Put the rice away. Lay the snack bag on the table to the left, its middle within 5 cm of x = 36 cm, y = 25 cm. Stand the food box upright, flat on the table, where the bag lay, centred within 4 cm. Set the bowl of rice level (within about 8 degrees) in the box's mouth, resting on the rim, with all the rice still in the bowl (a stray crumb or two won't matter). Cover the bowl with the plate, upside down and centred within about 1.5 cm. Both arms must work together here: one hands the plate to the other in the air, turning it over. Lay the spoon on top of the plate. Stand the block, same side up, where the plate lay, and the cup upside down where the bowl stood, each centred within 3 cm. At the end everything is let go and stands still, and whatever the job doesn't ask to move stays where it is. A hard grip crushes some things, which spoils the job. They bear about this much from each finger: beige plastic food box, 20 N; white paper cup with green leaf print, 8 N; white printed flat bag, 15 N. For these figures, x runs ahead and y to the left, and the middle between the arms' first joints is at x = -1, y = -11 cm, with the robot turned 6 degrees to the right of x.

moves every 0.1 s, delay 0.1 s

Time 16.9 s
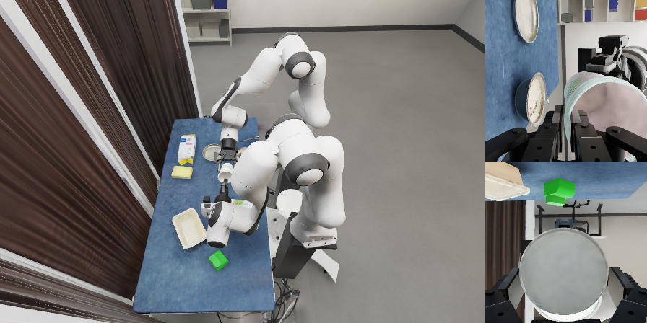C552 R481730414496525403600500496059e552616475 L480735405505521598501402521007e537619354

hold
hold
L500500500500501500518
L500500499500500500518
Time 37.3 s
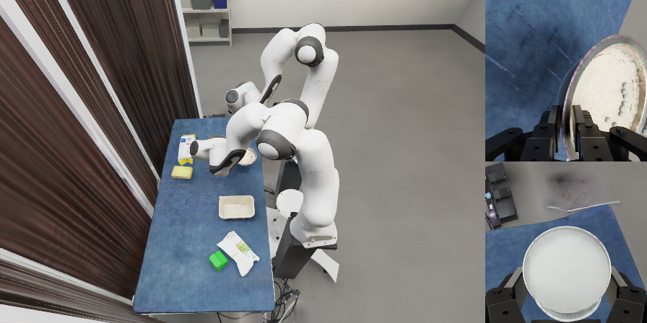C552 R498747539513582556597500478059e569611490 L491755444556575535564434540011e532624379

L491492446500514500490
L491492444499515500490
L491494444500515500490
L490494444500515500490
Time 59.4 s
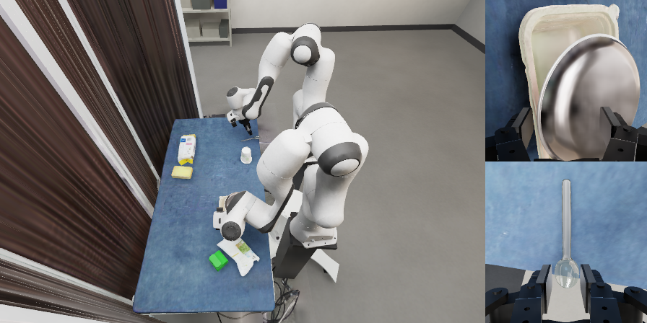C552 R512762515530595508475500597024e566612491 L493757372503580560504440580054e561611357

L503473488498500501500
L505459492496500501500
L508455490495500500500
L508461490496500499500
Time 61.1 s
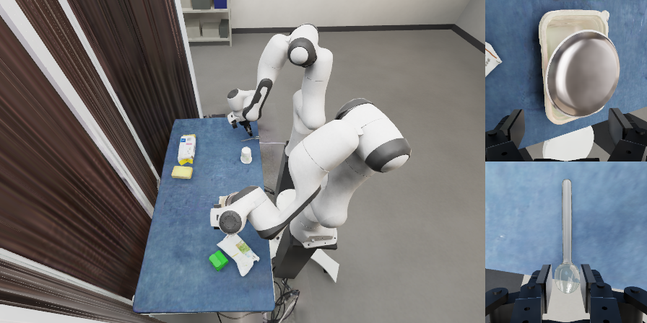C552 R513766515530595508475500597024e562613491 L494735361504587550495451587072e583610358

R498518501 L474526458490485485500
R499516501 L473526458489484484500
R499514501 L472526456489483485500
R499512500 L472527455488483486500
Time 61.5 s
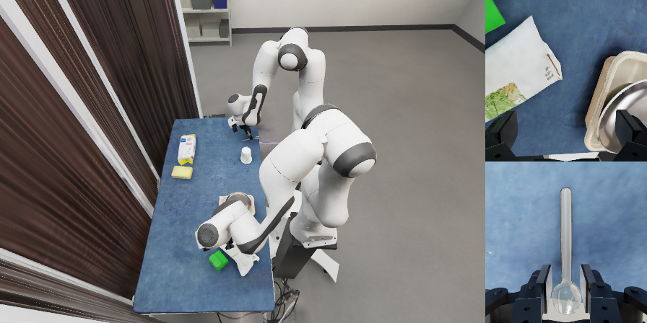C552 R513774516530595508475500597024e552616489 L482747341514592537460471587078e558612353

R498507501499501500476 L475525458488484487500
R498503501499501500476 L477523461489484488500
R499500501500500500479 L480519468491487491500
R500500500500500500488 L484516473492491492500
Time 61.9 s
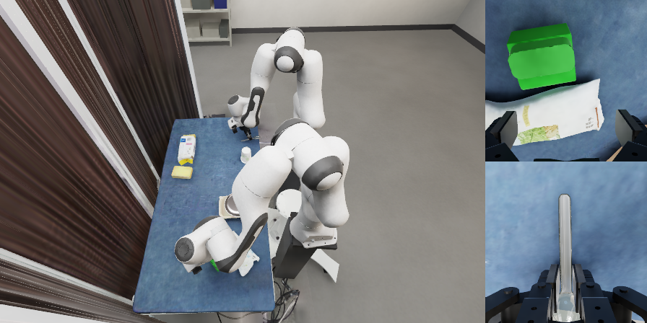C552 R513776516530595507476500597008e549617488 L472757325522594527438492578078e541618348

R500500499500500500492 L490510484495494495500
R500500499500500500492 L493506489497496496500
R500500499500500500492 L498502493499498498500
L500501497
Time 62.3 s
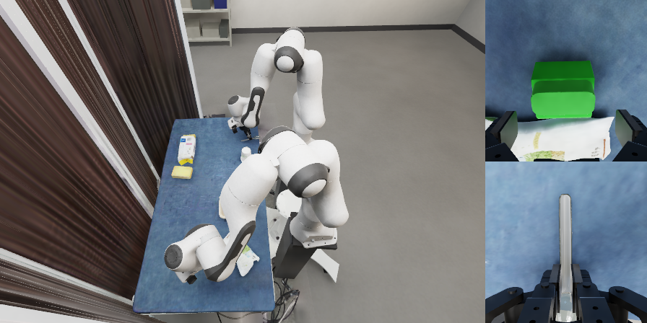C552 R513776516530595507476500597008e549617488 L469760320525594524432500574078e534622346

hold
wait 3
R500489500
R500478500
R499463490
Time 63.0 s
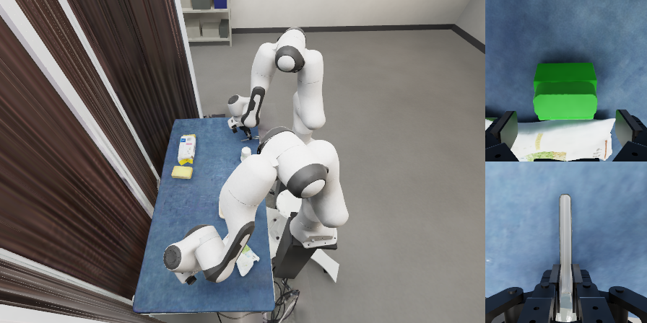C552 R512772515530595507476500597008e555615489 L469760320526594523433500574078e534622346

R498457481
R495461462
R492468451
R491476442
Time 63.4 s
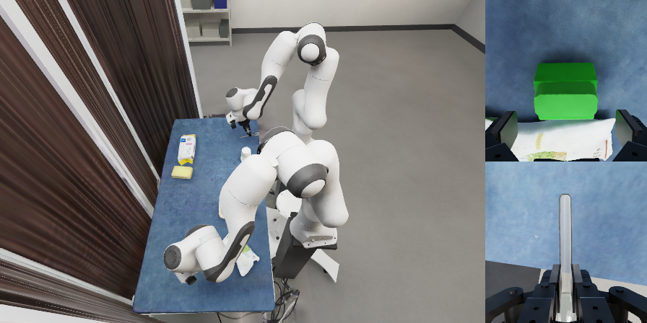C552 R510756501529595507476500597008e572610491 L469760320526594523433500574078e534622346

R490477442
R490477443
R490479442
R490483440
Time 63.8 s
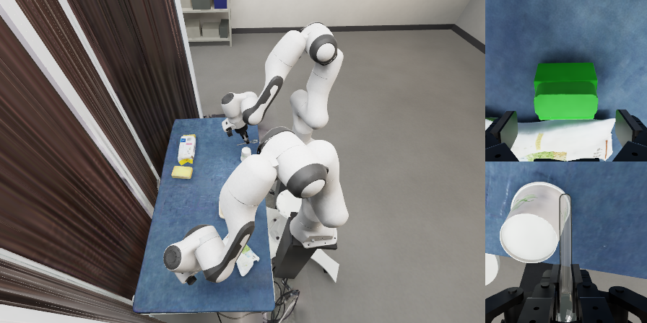C552 R506747476529595507475500597008e576610488 L469760320526594523433500574078e534622346

R489485439
R488488439
R488490439
R489493439
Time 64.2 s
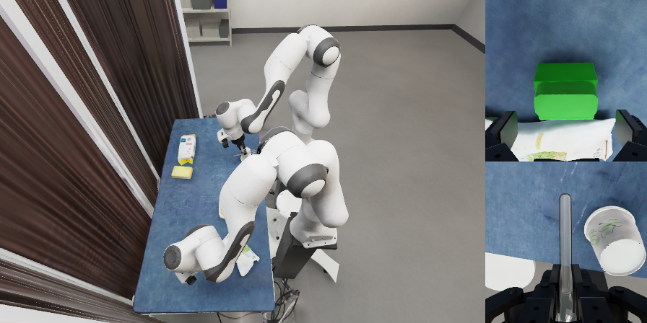C552 R502742449529595507475500597008e572610482 L469760320526594523433500574078e534622346

R488494439
R488497438
R488498438
R488502438
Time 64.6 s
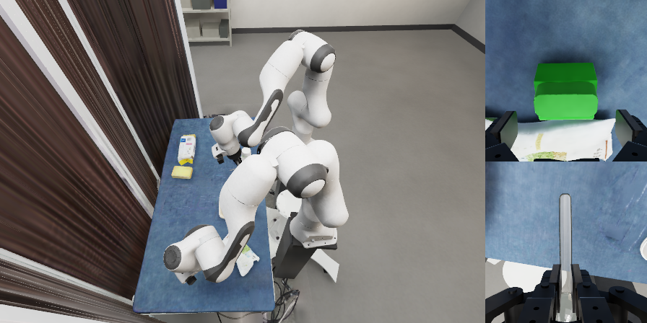C552 R498740423529595507476500597008e564613471 L469760320526594523433500574078e534622346

R487505438
R488508441
R489509445
R491507455
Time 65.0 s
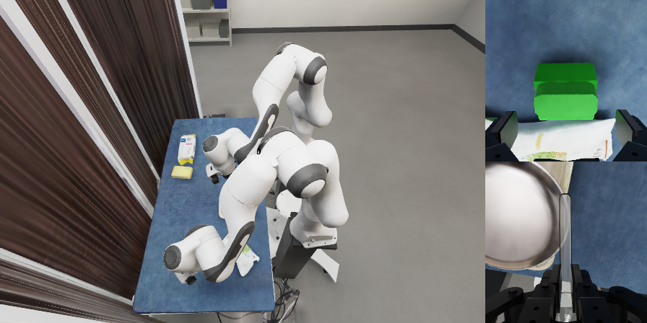C552 R494743398530595507476500597008e554619460 L469760320526594523433500574078e534622346

R491506464
R494505477
R495503485
R498501494
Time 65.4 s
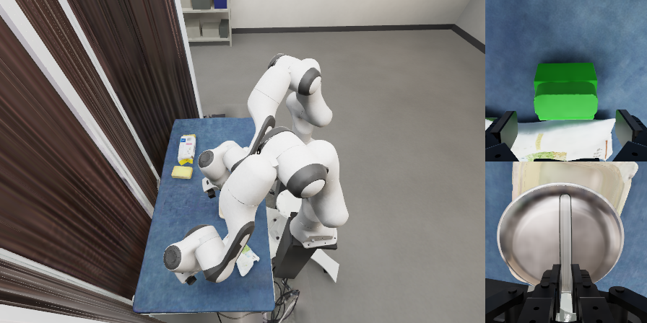C552 R492746387530595507476500597008e549624453 L469760320526594523433500574078e534622346

R498500498
hold
hold
R499506500
R500511500
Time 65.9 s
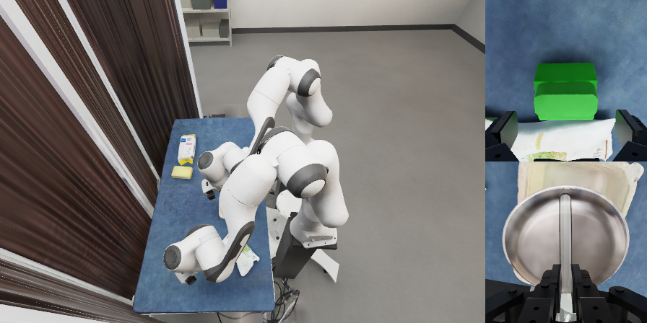C552 R492746386530595508476500597008e548625452 L469760320526594523433500574078e534622346

R500515499
R500515499
R500512499
R499510499
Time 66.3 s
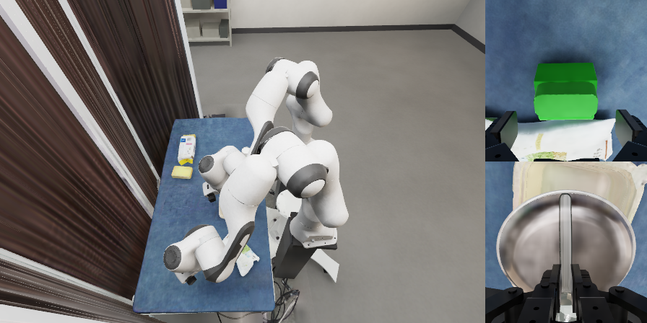C552 R492752386530595508476500597008e547626450 L469760320526594523433500574078e534622346

R499505499500500500514
R499502499500500500512
R499500499500500500512
hold
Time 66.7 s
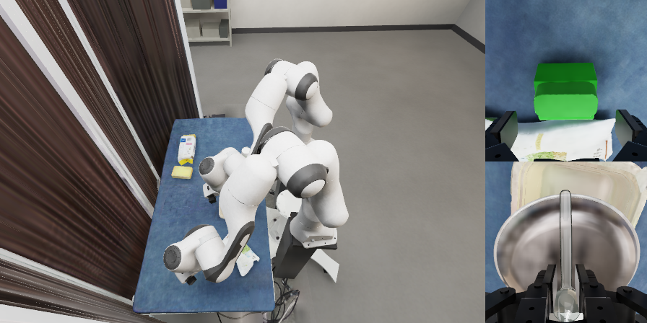C552 R492753386530595508476500597020e546627450 L469760320526594523433500574078e533622346

hold
hold
R499488500 L503511502
R500476501 L506521505500499500500
R501470511500500501540 L508531508
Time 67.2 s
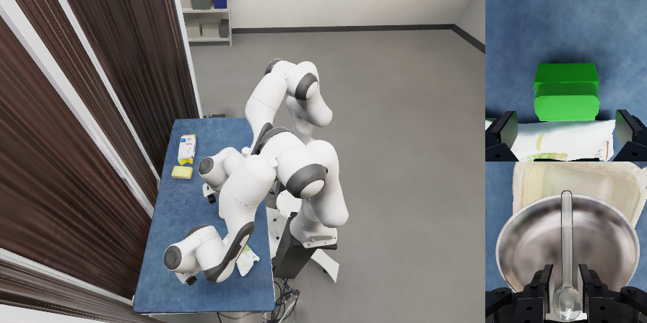C552 R492749385530595508476500597020e548625452 L471764321526594523432501574078e532623346

R503474522500499501540 L507531509
R506487544499499503540 L504522507
R507492557499500504540 L503515504
R508493568498500505540 L501505502500500501460
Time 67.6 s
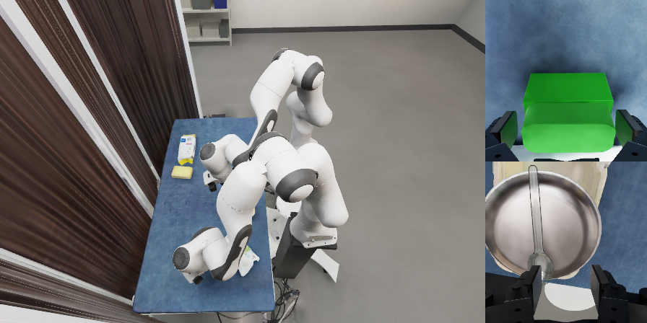C552 R493741401527596507476500597047e556618461 L473774323526594523432501573078e528626346

R509491567498499505537 L500501502500500501460
R508491566499500506529 L500500502500500501460
R509492567499500506521 L500499502500500500460
R508492566499499505513 L500500502500500500460
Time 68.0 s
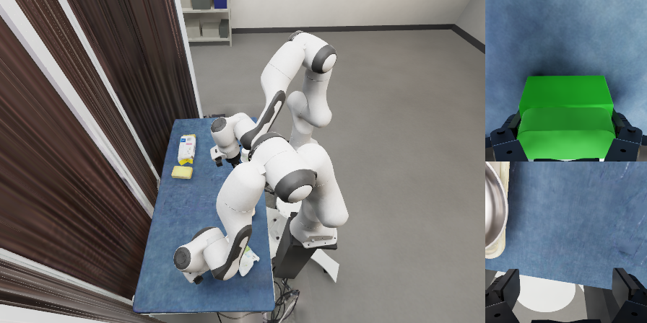C552 R497737429520598505476500597080e570611477 L473774323526594523432500574059e527627346

R508492567499499505505 L500500501500500500460
R508492567499500506500 L500500501500499500460
R509492567498500506500
R509492567498499505500
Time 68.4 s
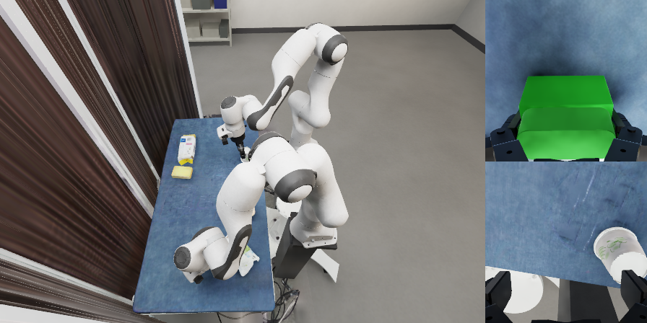C552 R500734457514599503476500597085e587610490 L473774324526594523432501573059e527627346

R508491567499499505500
R508492566500499505500
R509492566499499505500
R509492564499500505500
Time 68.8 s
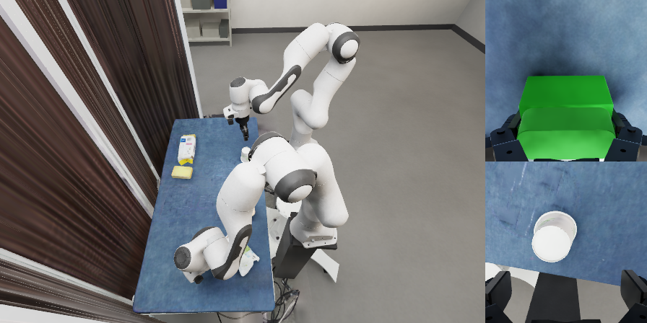C552 R503730484507600501476500597085e603613497 L473774324526594523432501573059e527626346

R508492562499500504500
R507494550500499503500
R506496540500499503500
R504497525
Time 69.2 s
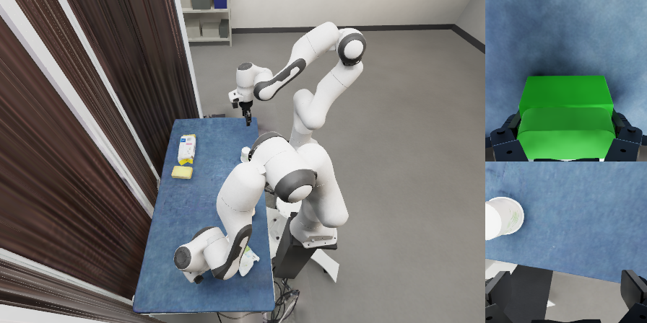C552 R506727506502600500476500597085e613616498 L473774324526594523432500573059e527626346

R502497517
R501499507e504503505
R501500503e503502506
hold
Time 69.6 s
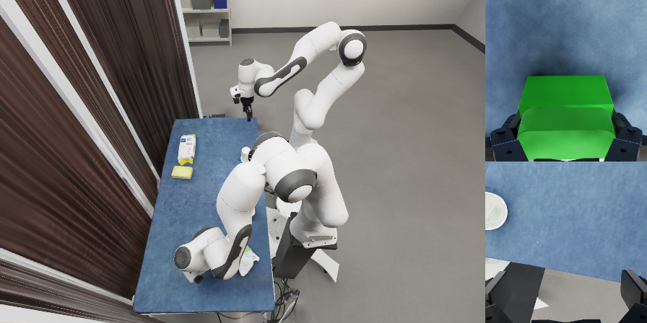C552 R506727511501600500476500597085e615617498 L473774324526594523432501573059e527626346

hold
hold
hold
hold
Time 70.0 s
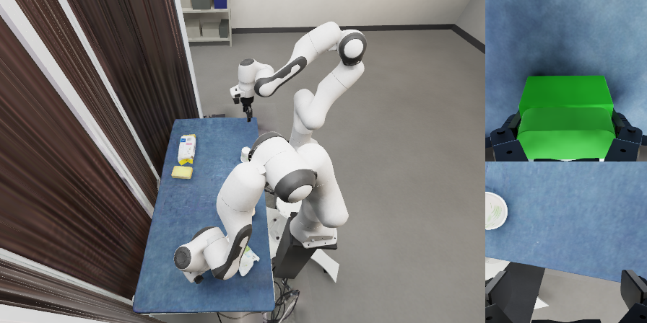C552 R506727511501600500476500597085e615617499 L473774324526594523432501573059e528626346

L500488500
L500476500
L499464504
L499463508
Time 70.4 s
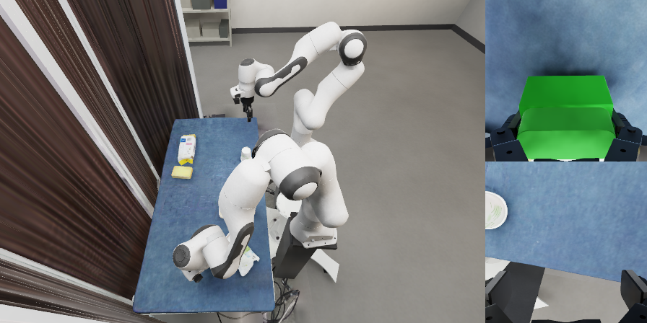C552 R506727511501600500476500597085e615617499 L472766324525594524432500573059e532623347

L493475527
L488486542
L482492556
L480491559
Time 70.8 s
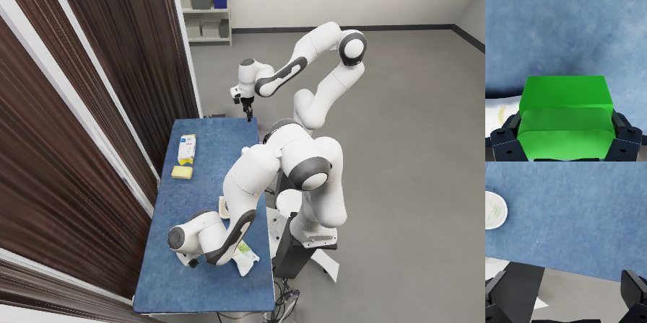C552 R506727511501600500476500597085e615617499 L468758341526594523432500573059e537619352

L481489559
L483491560
L484494561
L484495561
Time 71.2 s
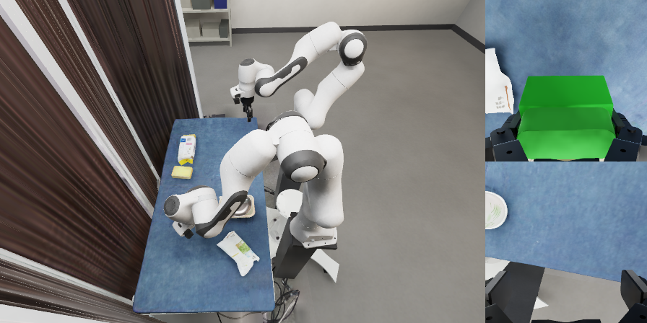C552 R506727511501600500476500597085e615617499 L460754367525594523432500573059e536619359

L485497561
L486498561
L487500562
L488501562
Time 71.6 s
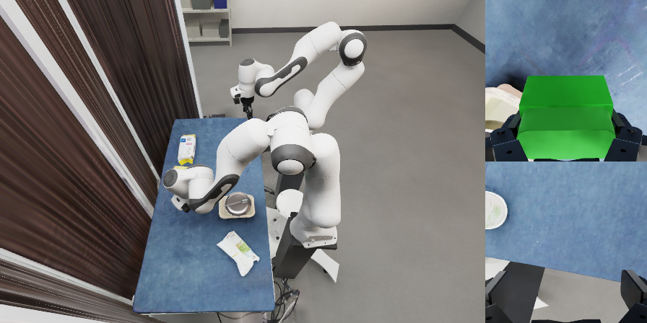C552 R506727511501600500476500597085e615617499 L456753390525594523432500573059e534621365

L489502563
L490503563
L492504563
L493506563
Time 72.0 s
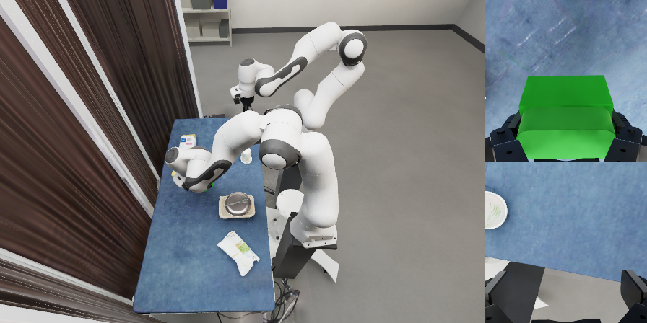C552 R506727511501600500476500597085e615617499 L452753421525594523432500573059e528626374

L494507563
L495508563
L498510563
L499511562
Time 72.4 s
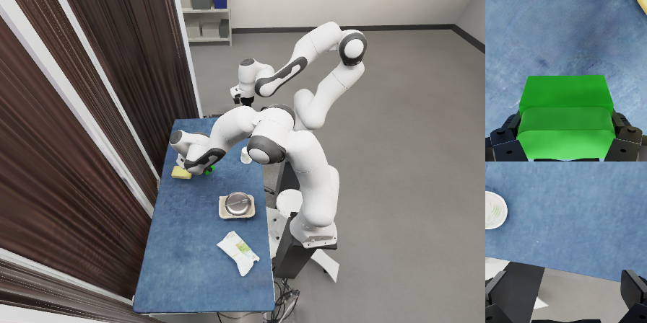C552 R506727511501600500476500597085e615617499 L451756448525594524432500573059e523633384

L502514562
L503515561
L505516555
L504515550
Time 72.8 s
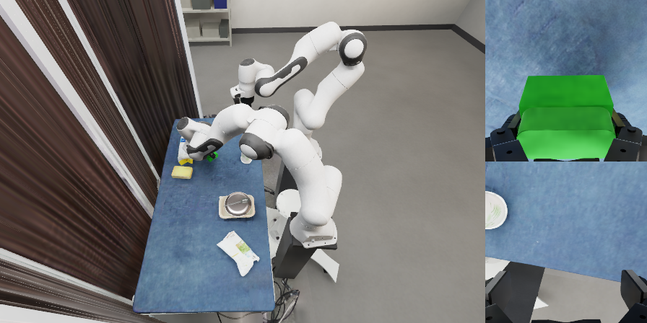C552 R506727511501600500476500597085e615617499 L454762474526594524432500573059e519643395

L502515536
L501515527
L500518511
L499520503
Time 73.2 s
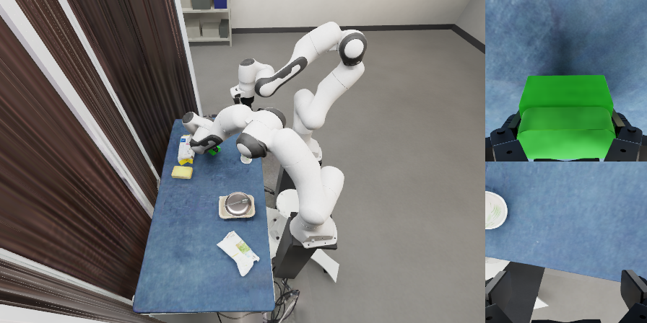C552 R506727511501600500476500597085e615617499 L456768486526594524432500573059e517651402

L498520498
L498516499
L499508500500501501518
L499503500500501501518
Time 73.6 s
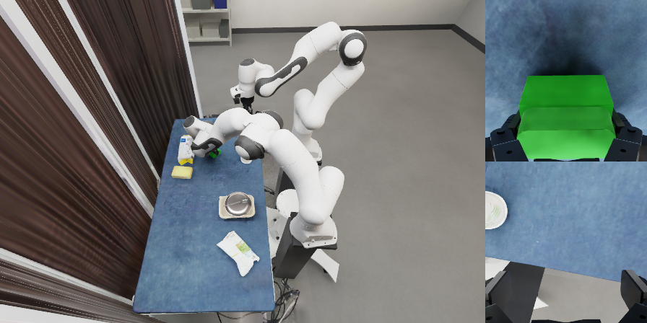C552 R506727511501600500476500597085e615617499 L455774486525594524432500573059e516654403

L500501500499501500518
L500501499499500500510
hold
hold
